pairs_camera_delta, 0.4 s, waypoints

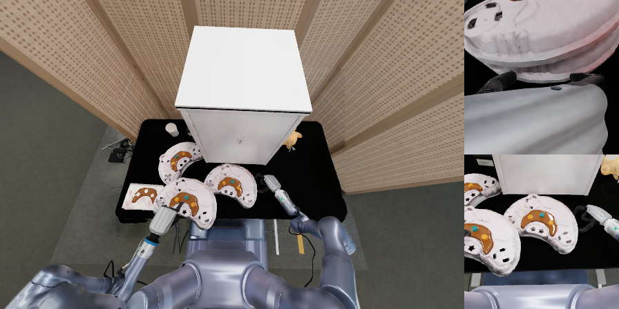R 160 192 877, -75 35 56, -15 -92 37, 74, tips 3 89 127, -6 150 141, -14 88 86, -30 82 72, -47 87 66. L -261 283 688, 32 11 94, 25 -97 3, 67, tips -14 97 127, -8 150 141, 8 84 88, 24 83 75, 41 91 65. Camera 901, 2 -37 -93

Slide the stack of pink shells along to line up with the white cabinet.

R: position x=-18 y=+7 z=-2 rotation rx=-0.6 ry=-0.6 rz=-0.5 grip=+3 thumb thumb_x=+0 thumb_y=+0 thumb_z=+0 index index_x=+0 index_y=+0 index_z=+0 little little_x=+0 little_y=+0 little_z=+0 | L: position x=+0 y=+0 z=+0 rotation rx=+0.1 ry=+0.1 rz=+0.0 grip=-44
